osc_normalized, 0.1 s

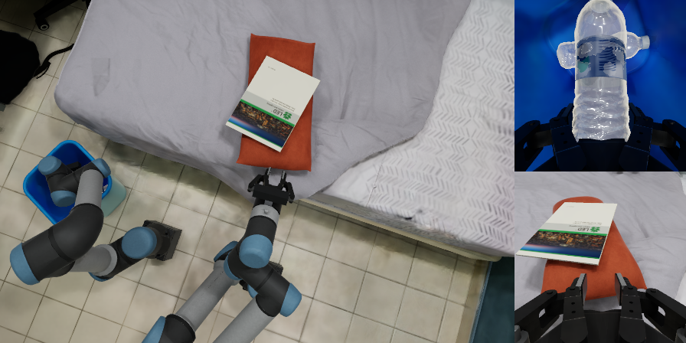R 359 -159 719, 79 5 -62, 6 -100 1, 34. L 88 587 180, -27 -21 -94, 61 -79 0, 57. Camera 194 -158 1804, 14 5 -99, 32 -95 0

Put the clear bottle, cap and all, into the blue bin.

[0.000, 0.000, 0.000, 0.000, 0.000, 0.000, 0.20, 0.000, -0.001, -0.009, 0.000, 0.000, 0.000, 0.59]
